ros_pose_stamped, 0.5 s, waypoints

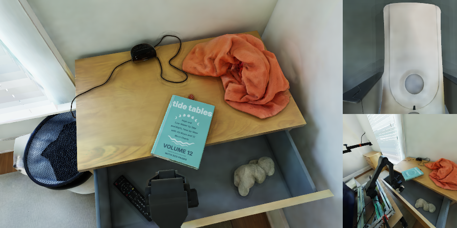R 275 -7 -191, 24 -7 -97, 8 -99 10, 45. Camera 155 2 753, 46 -2 -89, -6 -100 0
pose: {position: {x: 0.2753, y: -0.0072, z: -0.1912}, orientation: {x: 0.991, y: 0.047, z: 0.117, w: 0.043}}
gripper: {position: 0.0446}

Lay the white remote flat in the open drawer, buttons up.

pose: {position: {x: 0.2758, y: -0.0073, z: -0.2051}, orientation: {x: 0.991, y: 0.048, z: 0.116, w: 0.043}}
gripper: {position: 0.0699}
